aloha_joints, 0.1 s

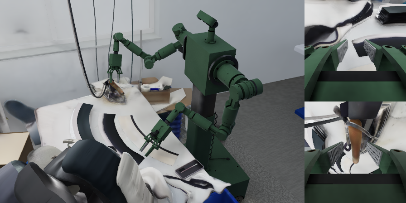R joints 149 -77 103 69 27 -120 -116, 511 -502 137, 22 42 -88, -87 -33 -37, 61. L joints -85 -103 145 -102 58 86 -61, 515 248 69, 73 22 -64, 28 -96 0, 44. Camera 906 1477 1316, -28 -78 -56, -94 34 0
[-1.477, -1.792, 2.531, -1.785, 1.004, 1.504, -1.063, 0.51, 2.594, -1.345, 1.791, 1.203, 0.478, -2.096, -2.033, 0.71]

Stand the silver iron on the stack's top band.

[-1.477, -1.793, 2.530, -1.785, 1.004, 1.503, -1.063, 0.53, 2.563, -1.365, 1.785, 1.185, 0.465, -2.046, -2.044, 0.72]
